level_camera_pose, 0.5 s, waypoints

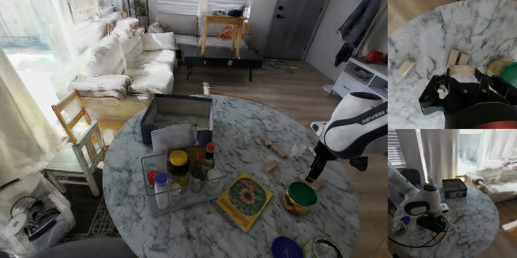R 492 557 456, 3 100 -1, -63 1 -78, 75. Camera 600, 4 63 78, 100 -7 0
R623639364503600499437501422075

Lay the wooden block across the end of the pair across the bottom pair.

R630638360500600500423500436034
